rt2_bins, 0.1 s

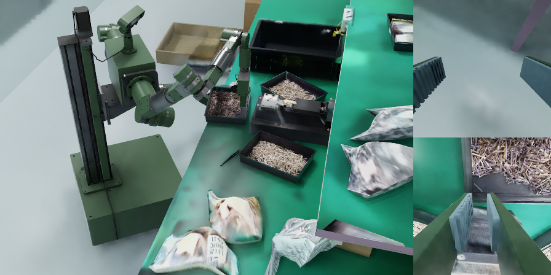R 433 -440 104, 1 0 -100, 45 89 0, 16. L 642 388 -488, 75 -1 -67, -2 -100 0, 86. Base. Head -45 30. Camera -312 -1986 1296, 28 73 -63, 93 -36 0

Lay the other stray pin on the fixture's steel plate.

0 127 128 119 128 129 128 209 128 128 128 128 128 128 0 128 128 128 128 128
